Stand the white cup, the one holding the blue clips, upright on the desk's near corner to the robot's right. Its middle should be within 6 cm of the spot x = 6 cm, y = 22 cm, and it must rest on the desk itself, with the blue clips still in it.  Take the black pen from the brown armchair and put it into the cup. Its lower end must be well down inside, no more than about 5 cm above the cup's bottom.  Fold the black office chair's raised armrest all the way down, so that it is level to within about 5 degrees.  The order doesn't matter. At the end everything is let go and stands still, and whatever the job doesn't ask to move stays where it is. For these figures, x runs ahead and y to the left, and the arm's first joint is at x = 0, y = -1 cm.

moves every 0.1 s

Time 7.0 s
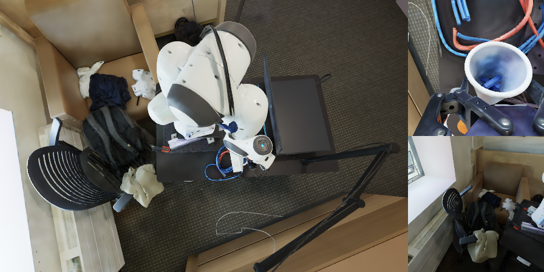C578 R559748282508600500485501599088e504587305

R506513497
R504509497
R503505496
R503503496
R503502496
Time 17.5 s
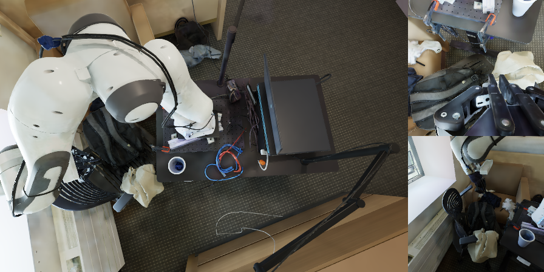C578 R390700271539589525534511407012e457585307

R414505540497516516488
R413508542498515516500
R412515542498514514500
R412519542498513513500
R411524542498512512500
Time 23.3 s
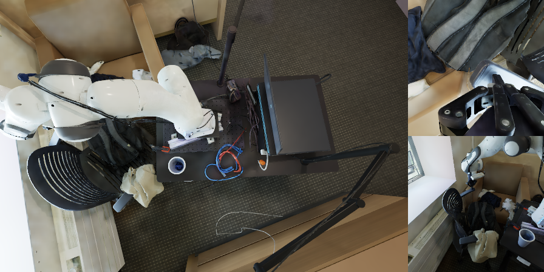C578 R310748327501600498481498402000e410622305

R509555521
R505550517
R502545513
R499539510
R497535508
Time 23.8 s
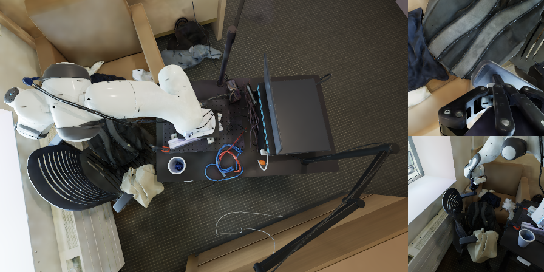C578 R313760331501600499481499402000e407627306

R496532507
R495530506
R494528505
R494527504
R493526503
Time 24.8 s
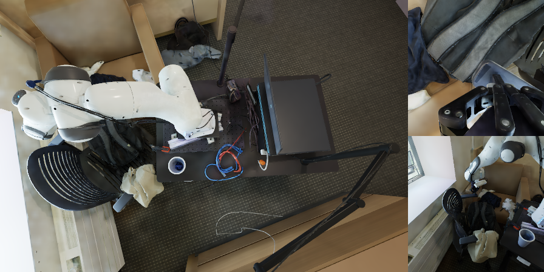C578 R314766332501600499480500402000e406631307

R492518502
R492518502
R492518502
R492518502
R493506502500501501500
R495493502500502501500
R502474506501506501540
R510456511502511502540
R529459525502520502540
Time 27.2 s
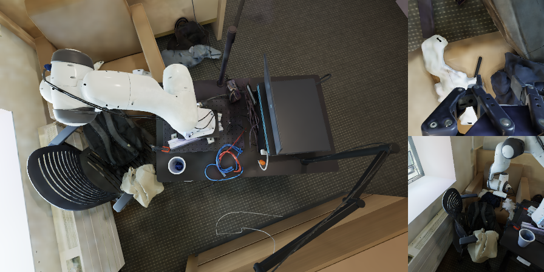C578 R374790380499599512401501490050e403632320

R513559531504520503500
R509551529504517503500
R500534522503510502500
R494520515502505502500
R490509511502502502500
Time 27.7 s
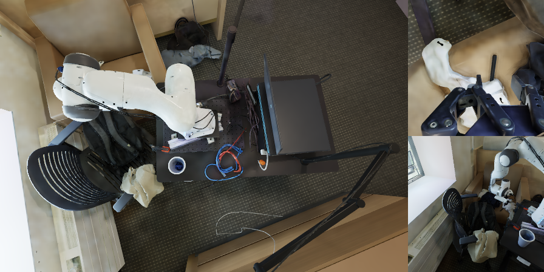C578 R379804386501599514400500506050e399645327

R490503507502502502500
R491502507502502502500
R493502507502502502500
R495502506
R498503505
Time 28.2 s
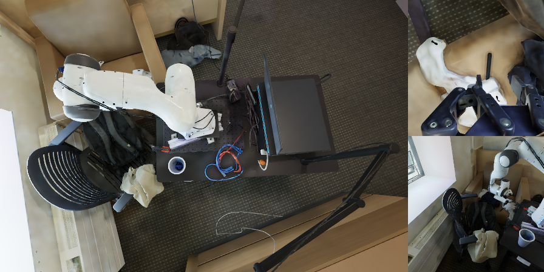C578 R377804387499599515400498508050e398646327

R500503503
R500502502
hold
hold
hold
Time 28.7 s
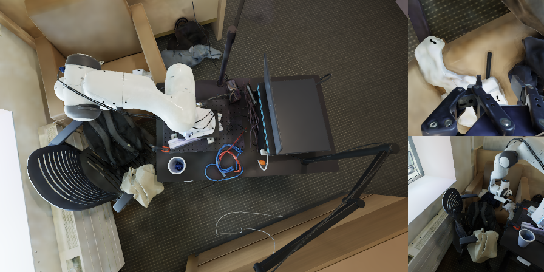C578 R377805388499599516400498508050e398647328

hold
hold
hold
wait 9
R500508499500500500478
R500517499500500500478
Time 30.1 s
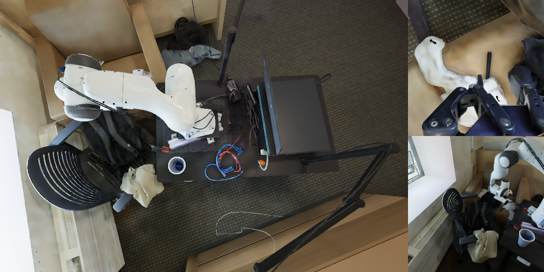C578 R377805387499599516400498508042e398648328

R499532500500500500481
R498545502500500500490
R499553507
R499557510
R499553511
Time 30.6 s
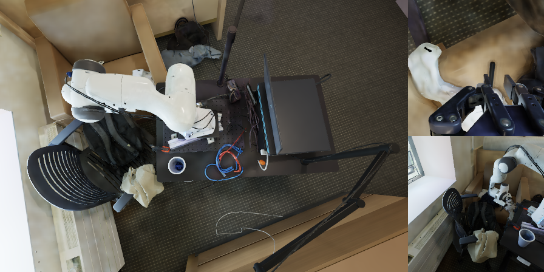C578 R377818387499599514400498508028e397658330

R498548511
R497538509
R496529508
R495522507
R496517505
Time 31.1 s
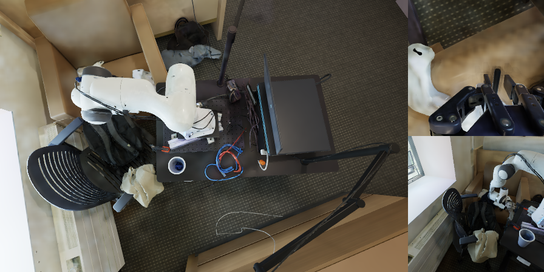C578 R377828389499599515400498507028e398669332

R497512505
R498509504
R499508503
R500507503
R500507503
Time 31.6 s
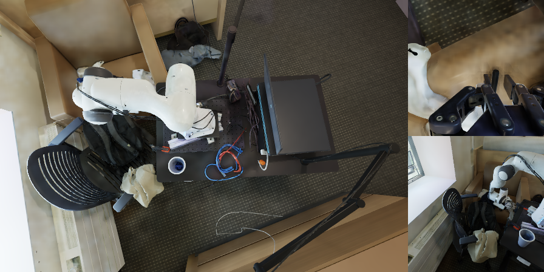C578 R376829389499599515400498506028e398671332

R501506503
R501505502
R500503501
hold
hold
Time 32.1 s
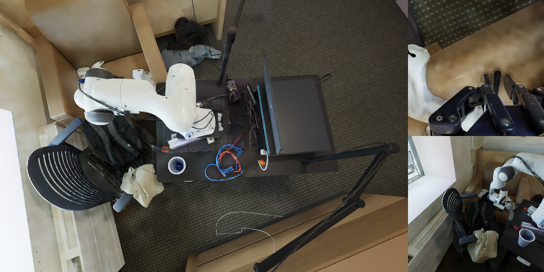C578 R377831390499599516400498508028e398673332

hold
hold
hold
hold
R502499500
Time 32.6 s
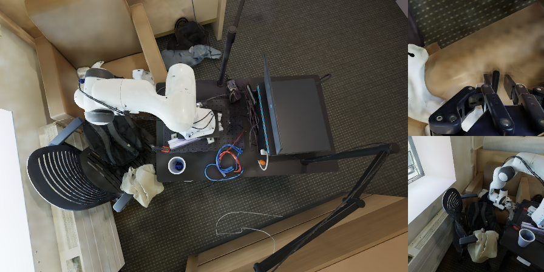C578 R376831390499599516400497508028e398673332

R502499500500500500472
R502499500500500500472
R502499500500500500475
R499499499500500500484
R498499499500500500490
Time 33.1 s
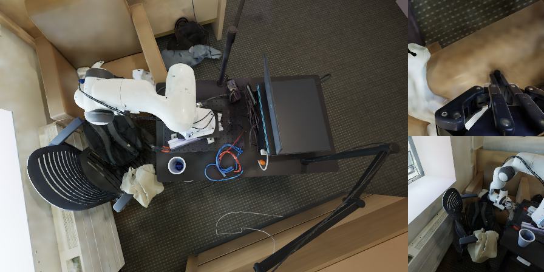C578 R377831390499599516400498508010e398673332

R498499499500500500490
R499499499500500500490
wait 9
R500496497
R499494493
R499481488499499500490
R499467484
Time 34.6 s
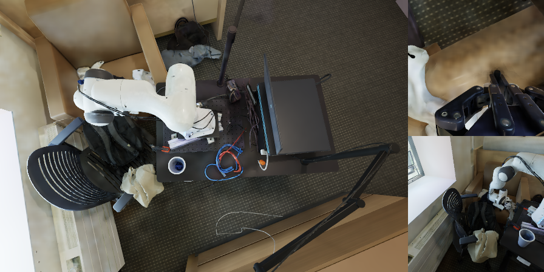C578 R376830388499599516400498507010e398670331

R501448482498497500490
R502433481497495500490
R504421479495492500490
R507414478493489499490
R509410472490484498490
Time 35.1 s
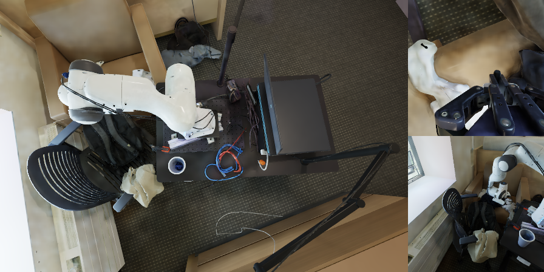C578 R373808384498599515400498500010e398650327

R511409466487480497490
R513407460485476496490
R514406456484474495490
R514406453483473495490
R515407451483473495490
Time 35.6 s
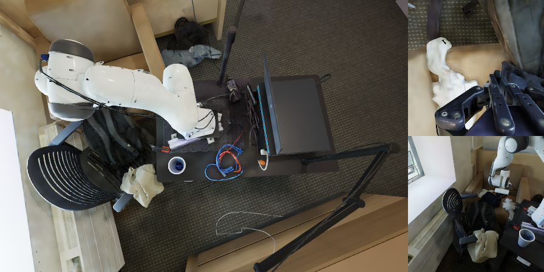C578 R374777374502600501405502469010e409620320

R516411447484473494490
R516414444484472493490
R518419438485471492490
R518423435485471491490
R519429431486470490490
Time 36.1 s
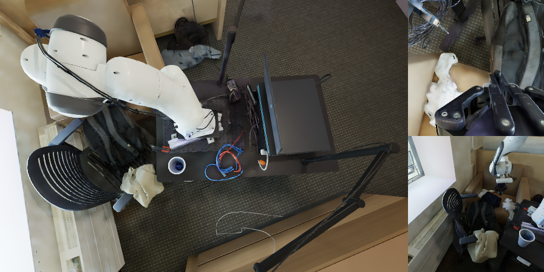C578 R379749355518598488424506435010e429597316

R519433430487470490490
R520439428488470489490
R520443428489470489490
R521448427490469488490
R521450427491469488490
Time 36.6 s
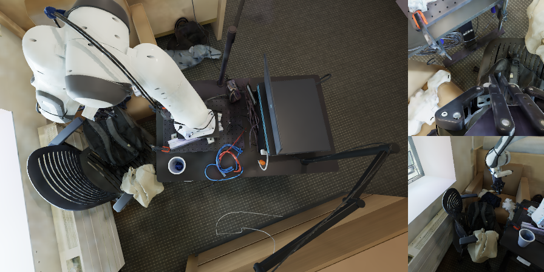C578 R388729328540591488458506410010e446587317

R521453427493468487490
R521456428494468486490
R525460429495467485490
R527463430496466485490
R532468432497465484490
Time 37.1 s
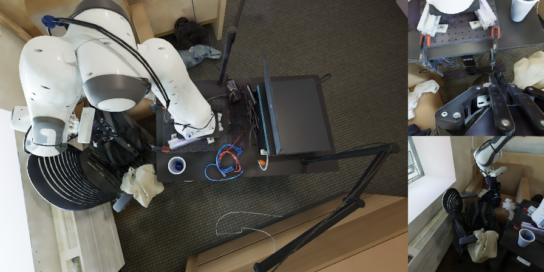C578 R401715299560580504498506400010e453585313

R536472434498464484490
R541479437500464484490
R545485440501463483490
R549492443503464483490
R551497444505464483490
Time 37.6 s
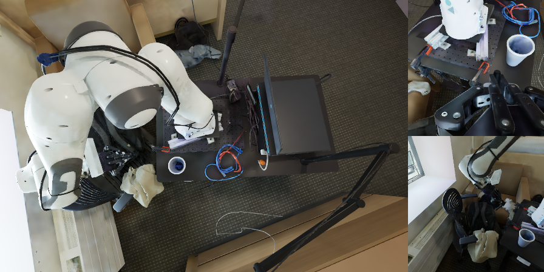C578 R422708276566567534542505409010e456587302

R548500448505466484490
R544501451505469485490
R535501458504474486490
R528500463503478487490
R513499475501486490490
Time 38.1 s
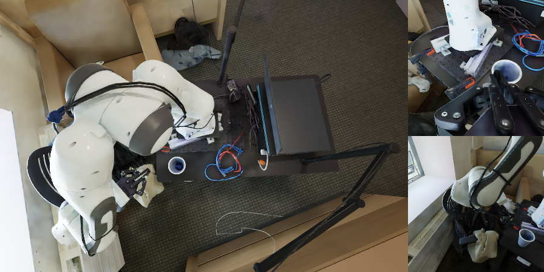C578 R441708261558554561571504430010e458592288

R502498484500492493490
R495497491499496495490
R493496494498498495490
R494496494498498495490
R494497494498499496490
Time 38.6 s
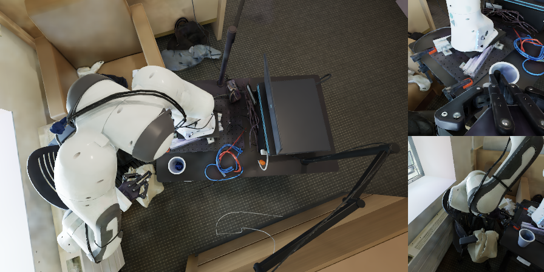C578 R442708259556552565574503433010e458594285

R495498494498499497490
R497500496
R500500497
R502501498
R503500498
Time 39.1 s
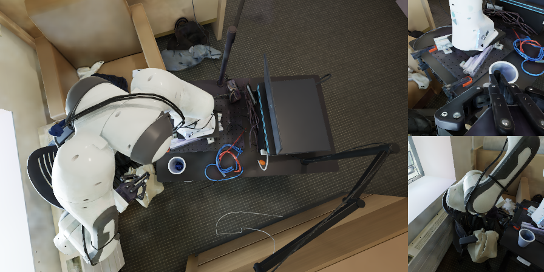C578 R440708258557551564575500434010e457595284

R503500499
R502499499
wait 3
R511500504
R521500509
R537501517
R550501525
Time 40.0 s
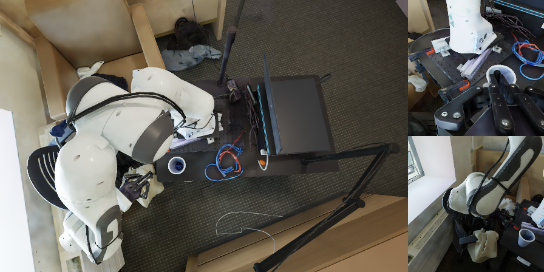C578 R445708260558549565575499434010e459594285

R561501531
R567502534498501504490
R563512532498502504490
R557522529498502505490
R539535520498502505490
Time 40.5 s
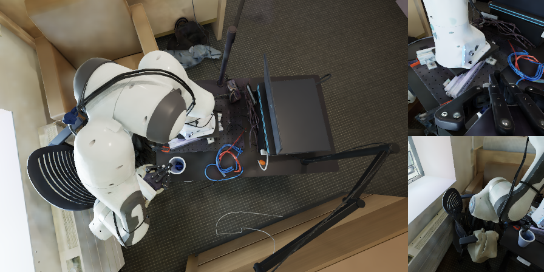C578 R466711269558548566576498435010e465589291

R524544511498502504490
R512546504499502504490
R505547499499502503490
R502544498
R501540498
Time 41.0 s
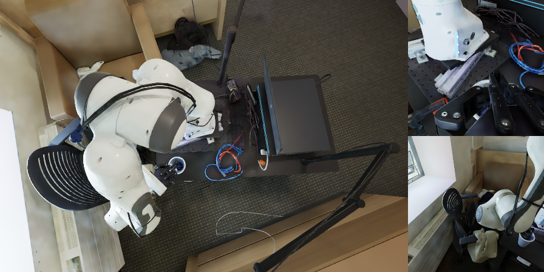C578 R470725270558550564574500433010e464592286

R501532498
R500527497
R500521497
R500517497
R500513497
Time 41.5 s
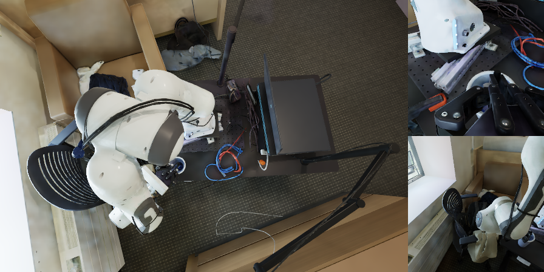C578 R470732270558550565574500433010e463595281

R500510498
R500508498
R500507498
R501507499498500501516
R501507499499500501516
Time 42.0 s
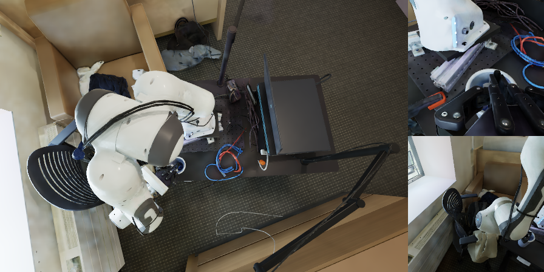C578 R470733270558550564574500433014e463596280

R501506500499499501516
R501505501499499501508
R500503501
hold
R499500502
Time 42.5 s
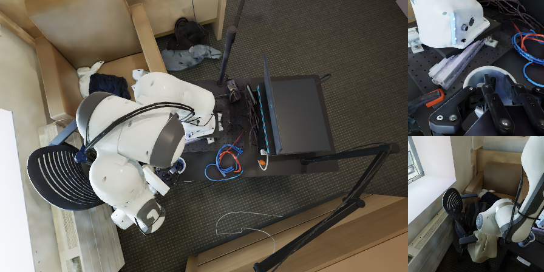C578 R470734269557551565575500434026e463596279

R499499502
R500499502
hold
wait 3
R495493495
R491488490
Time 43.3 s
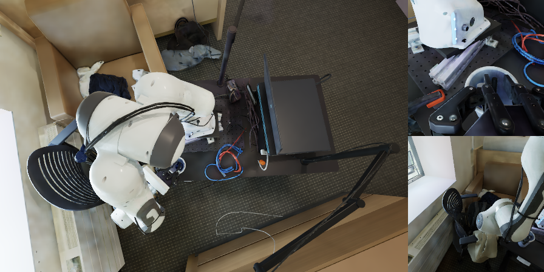C578 R470734270557551564575500434026e463596279

R483479482
R477470475
R469459467501500499540
R461453461502499500540
R456450459503499500540
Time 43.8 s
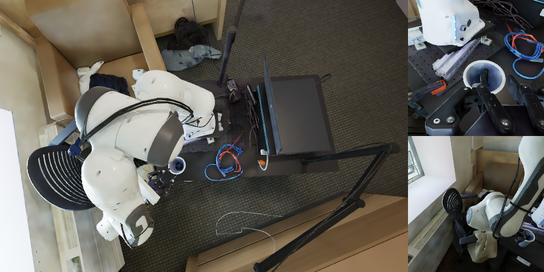C578 R463725259558553562574497433042e463595281

R453450459504499501540
R457456464505499501540
R461463469505499501533
R472478481506498501525
R481490491507498502516
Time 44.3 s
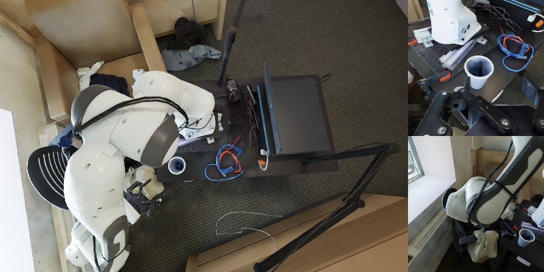C578 R452710246559554560574495433084e460596281

R487498498507498502508
R490500502507499502500
R491499503507499501500
R492497502507499502500
R493498501505499501500
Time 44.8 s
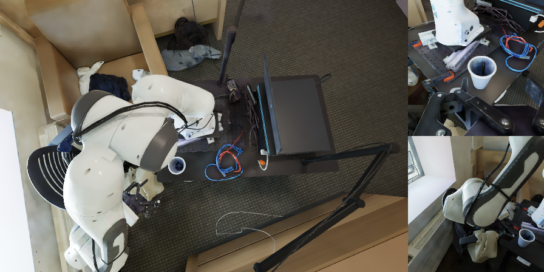C578 R450710246558552563574498433088e459598279

R495499499503500501500
R498499499
hold
hold
hold
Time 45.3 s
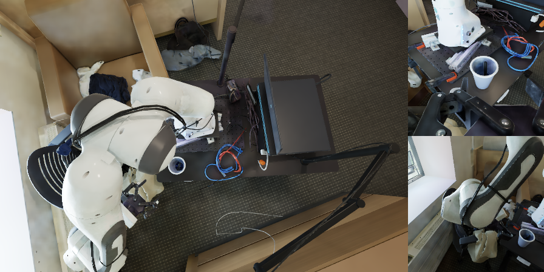C578 R448710246557551564574500433088e459599278

hold
hold
hold
hold
hold
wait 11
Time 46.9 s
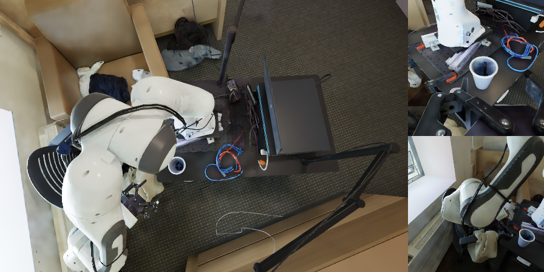C578 R449710246557551564574500433088e459599278

done
